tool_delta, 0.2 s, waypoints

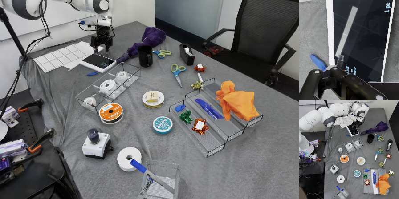R -317 568 1038, -21 93 -30, 53 37 77, 88. Camera 612, -3 67 74, 100 5 0

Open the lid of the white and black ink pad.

R500499507500500501499
